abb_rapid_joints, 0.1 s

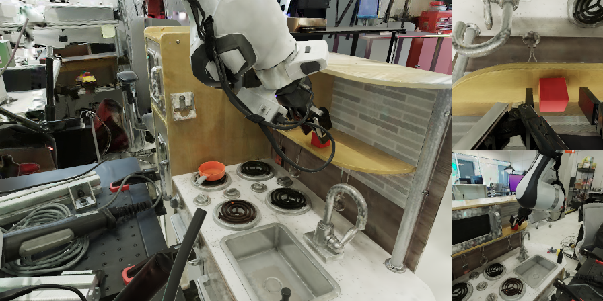R joints -1 34 9 -122 24 191 -25, 695 53 275, 57 7 -82, -11 99 1, 53. Camera 295 -485 534, 31 85 -42, 94 -34 0
MoveAbsJ [-1.1,34.2,9.5,-121.7,23.5,191.5,-25.3], vmax, fine, tool0;
g_MoveTo 52.8;

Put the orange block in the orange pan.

MoveAbsJ [-1.7,36.9,9.6,-118.7,22.2,191.2,-26.5], vmax, fine, tool0;
g_MoveTo 52.1;
